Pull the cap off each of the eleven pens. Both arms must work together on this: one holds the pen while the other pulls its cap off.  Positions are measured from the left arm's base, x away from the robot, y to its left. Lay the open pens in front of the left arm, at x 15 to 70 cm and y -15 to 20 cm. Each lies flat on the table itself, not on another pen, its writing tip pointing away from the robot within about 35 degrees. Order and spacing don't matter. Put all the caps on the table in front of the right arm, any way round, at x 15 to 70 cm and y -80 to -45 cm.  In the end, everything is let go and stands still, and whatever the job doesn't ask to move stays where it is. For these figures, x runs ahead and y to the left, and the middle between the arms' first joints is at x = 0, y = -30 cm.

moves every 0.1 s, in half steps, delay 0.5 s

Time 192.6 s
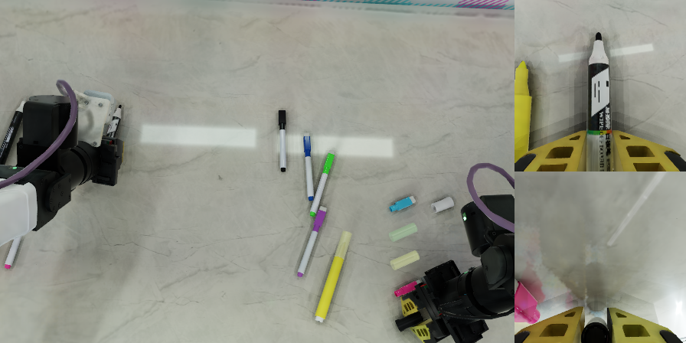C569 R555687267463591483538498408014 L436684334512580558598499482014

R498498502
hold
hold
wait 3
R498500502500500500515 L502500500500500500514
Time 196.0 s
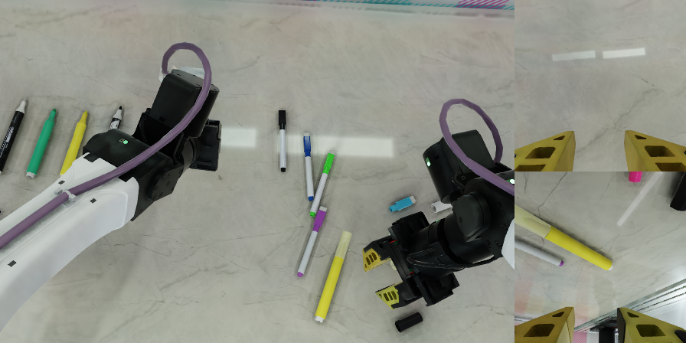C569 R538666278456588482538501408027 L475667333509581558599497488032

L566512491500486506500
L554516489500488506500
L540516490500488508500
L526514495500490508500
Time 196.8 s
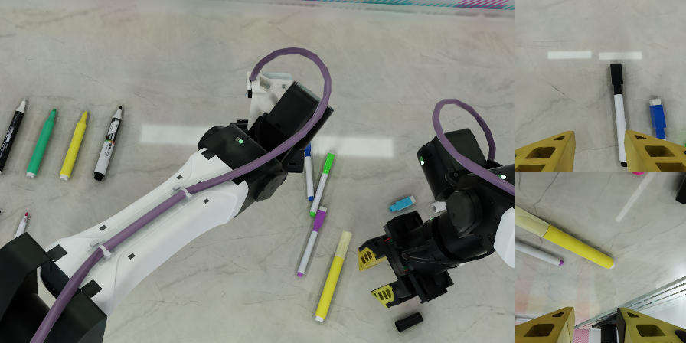C569 R536667278455587480537498407027 L502671333506581559600497495032

L512498497504496506500
L512498497504496504500
L510500496504496506500
L510504498504496504500
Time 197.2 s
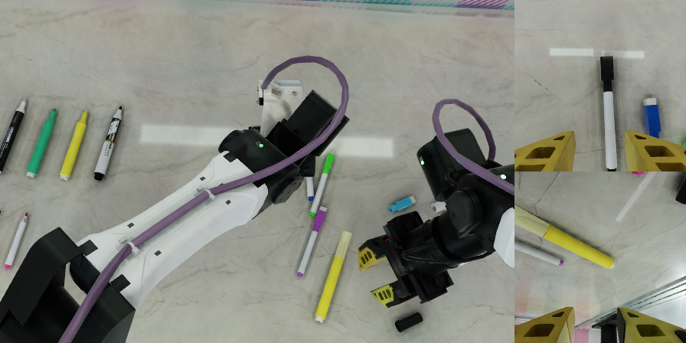C569 R536667278455587480537498407027 L505676332503581558600497498032

L508500498504498504500
L508494500504498504500
L508488502506498504500
L508488502506498504500
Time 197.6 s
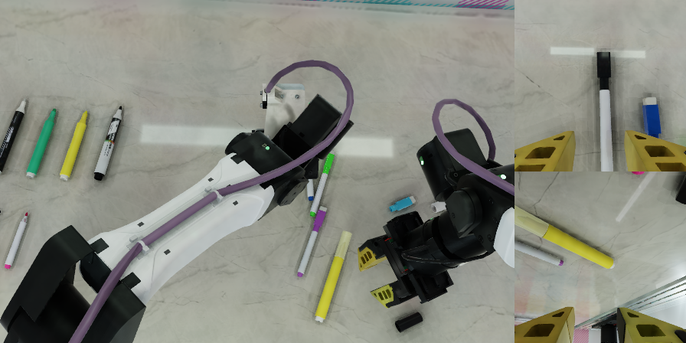C569 R536667278455587480537498407027 L506678332503581558600498499032

L508488502506498504500
L508488502506498504500
L508488502
L506492500
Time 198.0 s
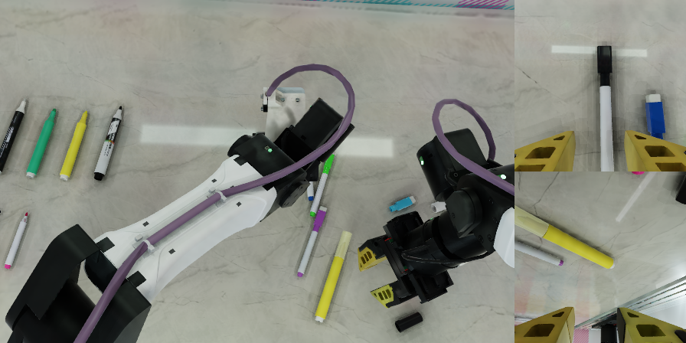C569 R536667278455587480537498407027 L506679332502582557600498499032

L500496498
L494502498
L494504498
L496504496
L496504498
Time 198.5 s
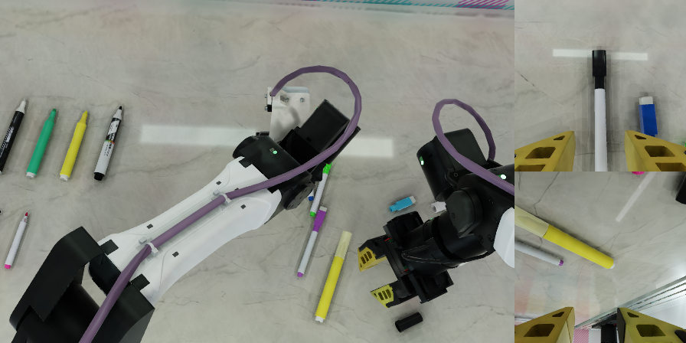C569 R536667278455587480537498407027 L507678332501580560600499500032

hold
hold
hold
L500512500
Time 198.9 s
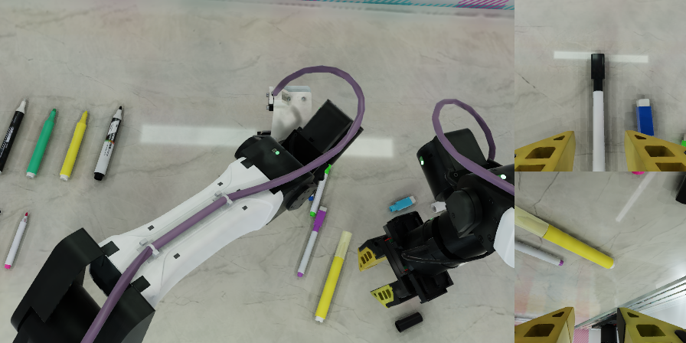C569 R536667278455587480537498407027 L507677332500580560600499500032

L500522500
L500524500
L500526500
L502526502
L502528502
L502532502
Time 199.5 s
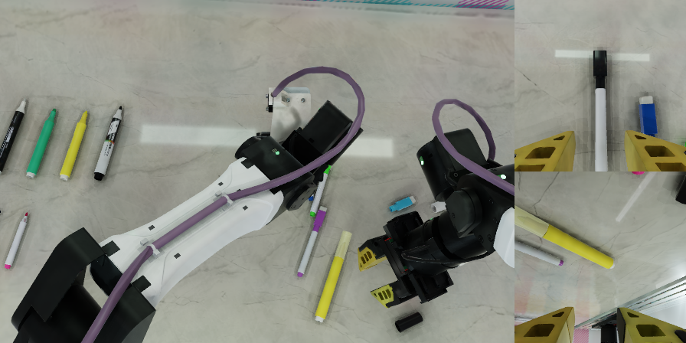C569 R536667278455587480537498407027 L507678332500580560600500500032

L500528500
L500526500
L502526500
L502522502
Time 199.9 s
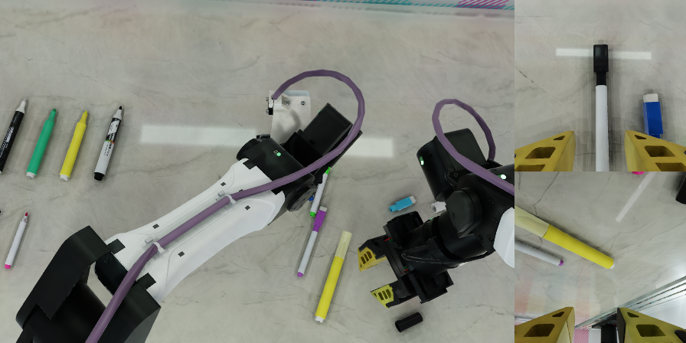C569 R536667278455587480537498407027 L507680332499581559600501500032

L502520502
L500518500
L500514500
L500514500
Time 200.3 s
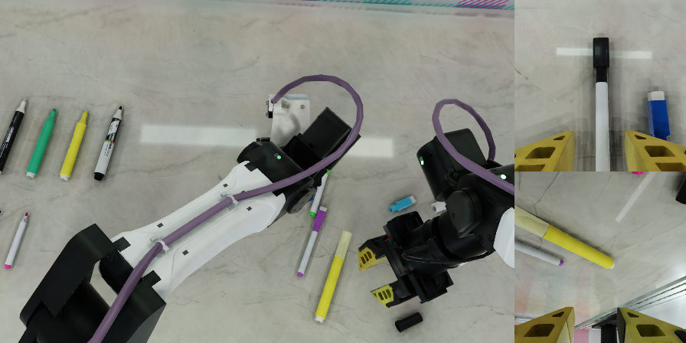C569 R536667278455587480537498407027 L507683332499581559600501500032

L500514500
L500510500
L502504502
hold
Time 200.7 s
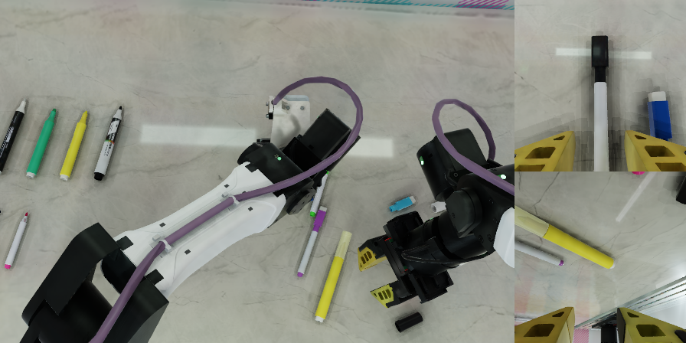C569 R536667278455587480537498407027 L507684332499581559600501500032

L498504498
L498504496
L498504496
L498504496
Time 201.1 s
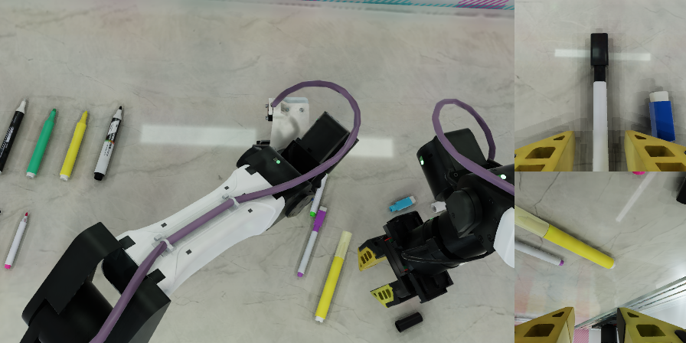C569 R536667278455587480537498407027 L507685332500580560600500500032

L498504496
L498504496
L498504496
L498504496
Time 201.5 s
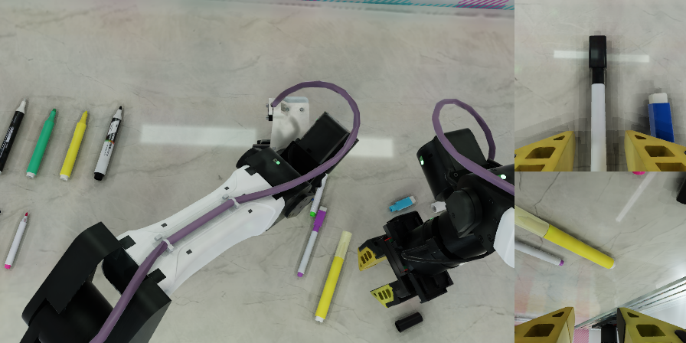C569 R536667278455587480537498407027 L507685332500580561600500500032

L498504496
L498504496
L498502496
L498504496496502500468
L498504496496502500468
L496502496496500502488
L500504494496502500493
L500502494496502500493
L500502496498502500493
L500488496
L502474496
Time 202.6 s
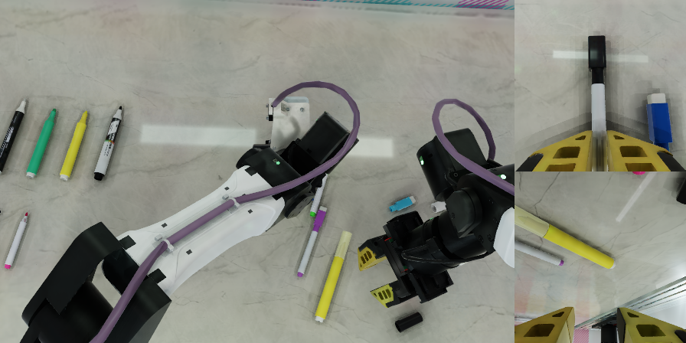C569 R536667278455587480537498407027 L507685332501580561600499500008

L496446494
L492420490
R490498506498500502509 L481400479498518500493
R481498517498500502509 L477384473502534496493
R464496532498500506505 L473380471508546494493
R448488549498500510500 L473378483515550489493
R439482557499502514500 L482388495521554483493
R435480559497504516500 L488398499523556481493
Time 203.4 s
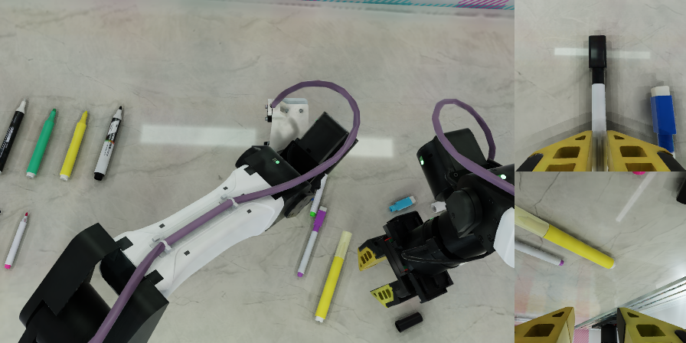C569 R536667278455587480537498407029 L506684330500582558600501499008

R435480553495504516500 L494406498523558479493
R434480551493504516500 L498408500525558479493
R436480547491504516500 L498410498527560477493
R436480543489506517500 L498412498527560477493
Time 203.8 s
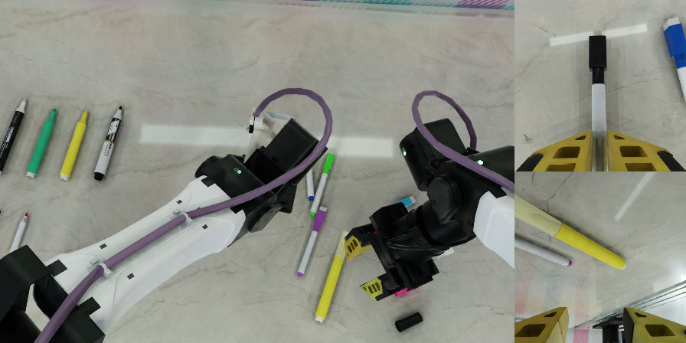C569 R532669282455586478539497408036 L497678320507587549598504479008

R436480537487506517500 L496414496527560477493
R434480535487504517500 L496414494527560479493
R432480533485504517500 L492418490527562479493
R429482530485504517500 L489420487527562479493
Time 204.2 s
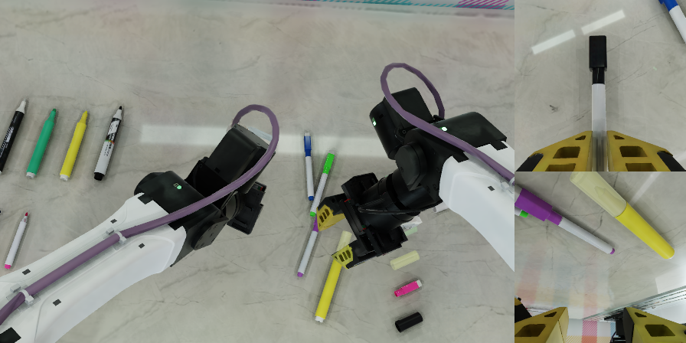C569 R522668292450584478540500408036 L490675313521588541589500454008

R427486522485504515500 L483424481525562481493
R431486513485504515500 L483430477523560483493
R446486505487504511500 L491436482521546485493
R454488498487504511500 L495444486519536487493
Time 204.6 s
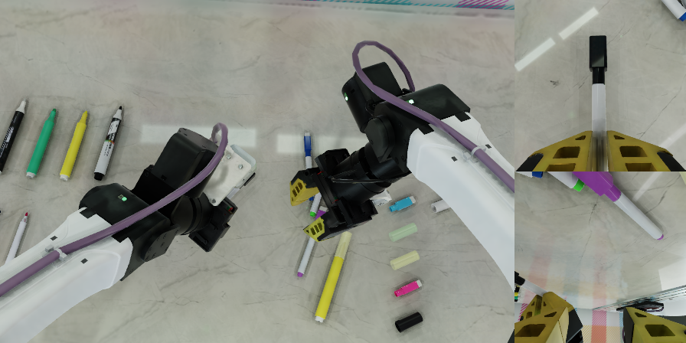C569 R513668300444580478539501408036 L484673306535588533574495433008

R458488496488504509500 L500450490517528489493
R458490496490504508500 L498450494517524489493
R462490498490502508500 L498450502517518489493
R466490500494502508500 L502450508517512489493
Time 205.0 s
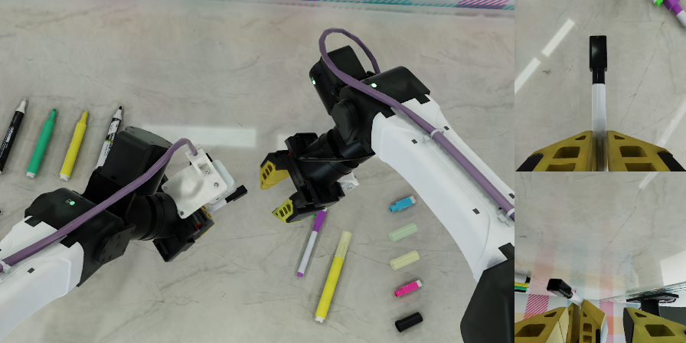C569 R502668305440576476539501408036 L479669302548585524554493416008

R470490501496504508500 L507452512516508491493
R472492499496504506500 L509452514516506491493
R470492497496502508500 L509452516516504491493
R476492497496502508500 L509452518517504489493
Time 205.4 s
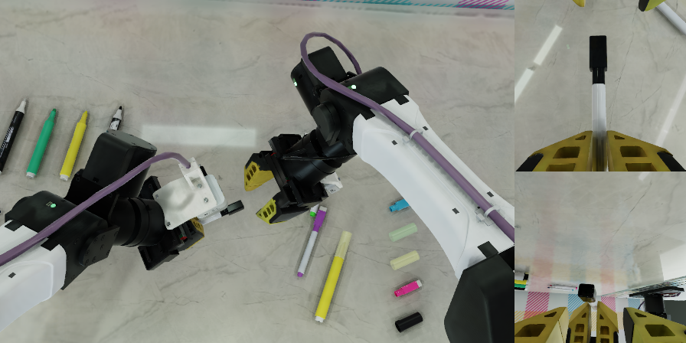C569 R497669304439574473539498408036 L478669298552584518543493410008

R478494499496502506500 L509456518516502491493
R478496499496502506500 L507468516512500493493
R482496499496502506500 L507482516508500496493
R484496501498502506500 L505488514506500498493
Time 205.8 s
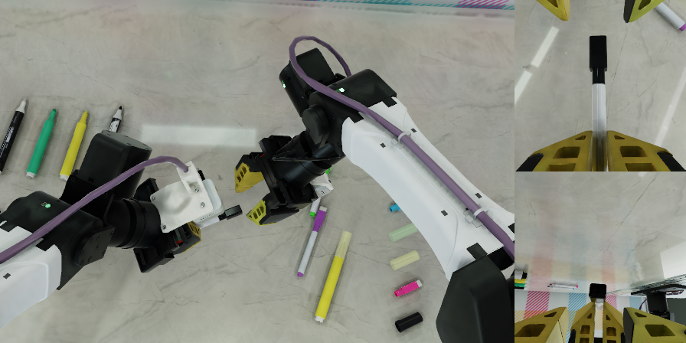C569 R494669304438574473538498408036 L477668297553583516540493409008

R486496501498502506500 L505490514506500498493
R488496501496502506500 L505490514506500498493
R490496498496502506500 L505490514
R490496498496502506500 L505492512
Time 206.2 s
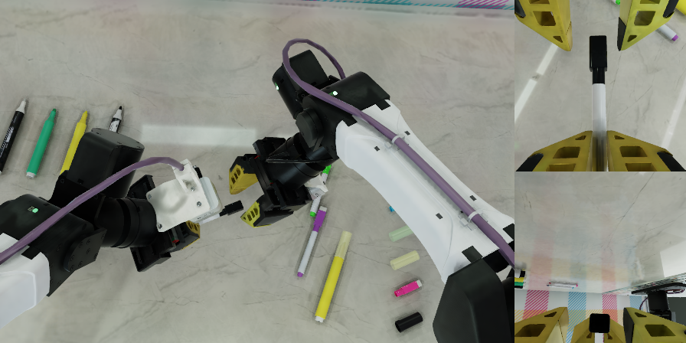C569 R492669303438574473538498408036 L478664297555581519539496408008

R492498498 L502496506
R494498496
R498500496
hold
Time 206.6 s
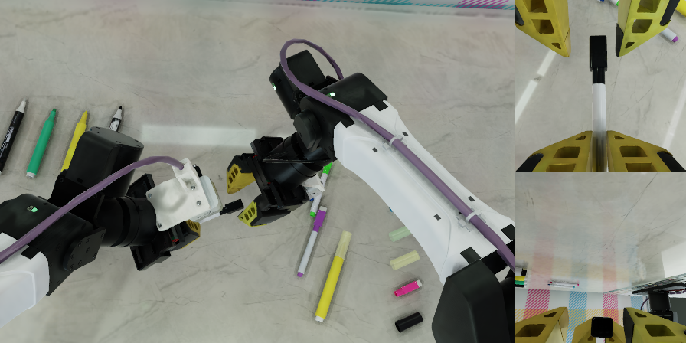C569 R491669304438573473538499407036 L478663298556581520538496408008

hold
hold
hold
hold
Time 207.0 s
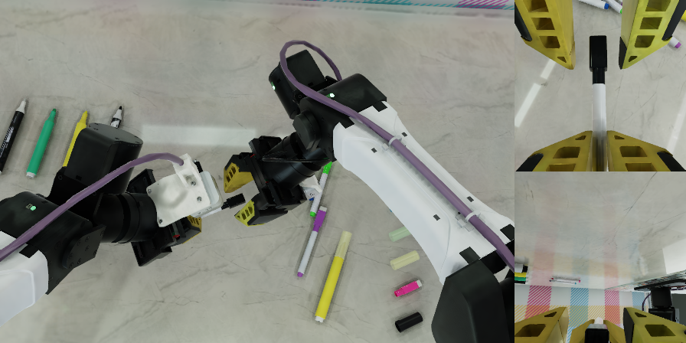C569 R490668303436572473537498407036 L478662299556580522538498408008

L500504498
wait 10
R500498502500500500465
R500500502500500498465
R500498502500500500486
R500498500500500500490
R500498500500500498490
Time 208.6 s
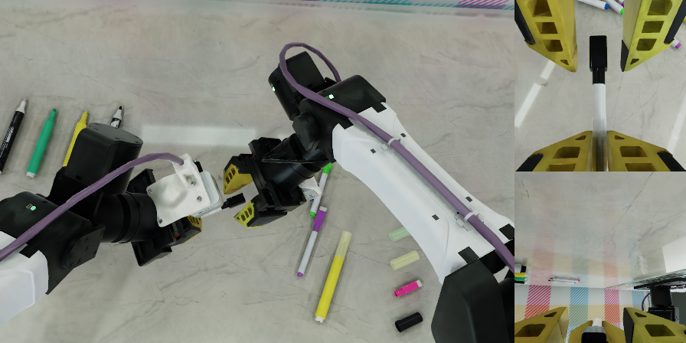C569 R490668303435571472537498407036 L478662299556580522538498408008

R500498500500500498490
R512498509502502496490 L492504492494498502493
R525498521502504494490 L485504485490498504493
R538494530506508490490 L471508475485496511493
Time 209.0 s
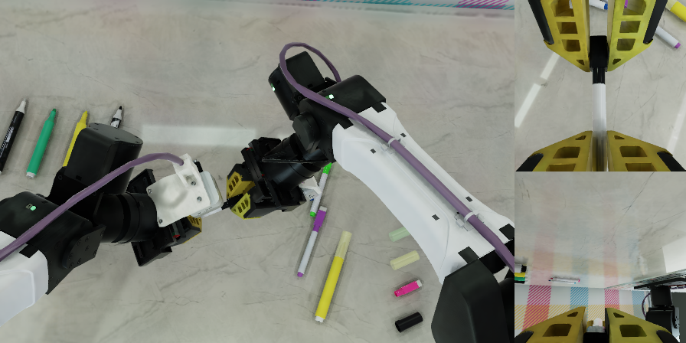C569 R490668303435571472537498407012 L478662299556580521538498408008

R546492536507510486490 L458512466479492517493
R556490545511512483490 L444516459475488523493
R569488553513514479490 L431520449469486530493
R592494546513514479490 L411526446469478530493
R602496529511508483490 L406522455477474523493
R600498499509500488490 L408508470491468512493
R597490481507494488490 L409506476494464508493
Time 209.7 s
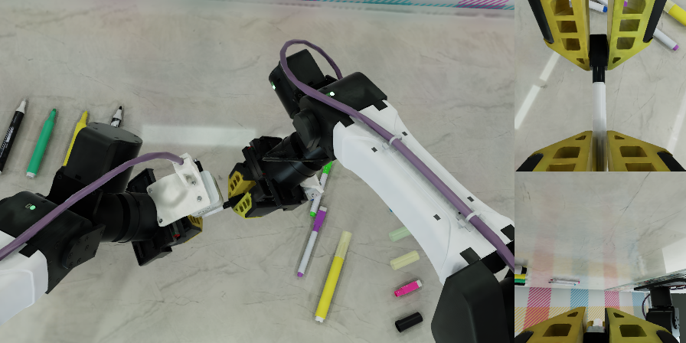C569 R491668303437573473537497407012 L479661299557579521538498407008

R597478479511492489490 L413508480498462506493
R597474483514492491490 L417508488500460504493
R601480481511492489490 L422506494504458504493
R603484479511490487490 L424500502506456502493
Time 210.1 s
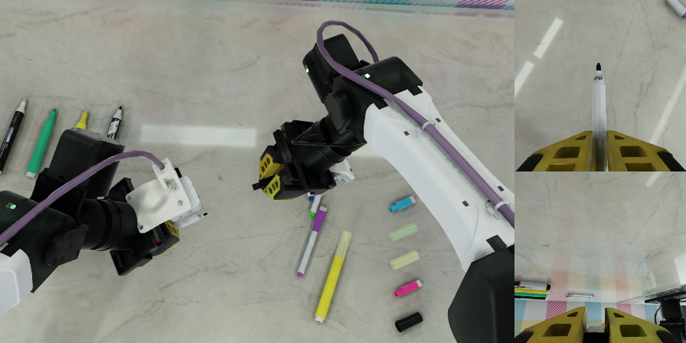C569 R504670310441578479529496404012 L468664295548586518546493412008

R601488477509490488490 L424498506508456502493
R601488473509490488490 L422500506510454502493
R601488473509490488490 L420502506510454502493
R603486473509488486490 L422502504510454502493
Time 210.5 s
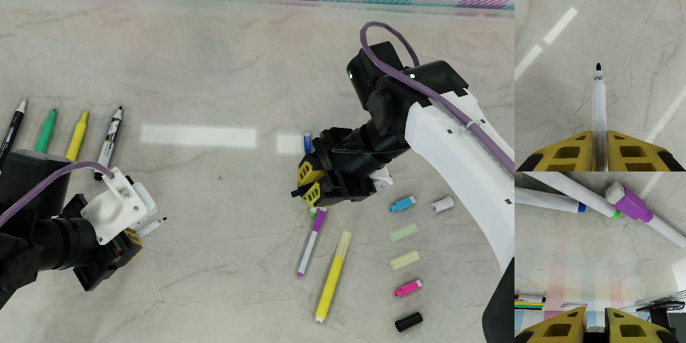C569 R518670308445581480529496405012 L455666292543587525562492422008

R601486473509488486490 L422502508510454502493
R601488469507488486490 L422504508510454502493
R600492467505488486490 L422510506510456502493
R600492467505488486490 L424516506510456504493
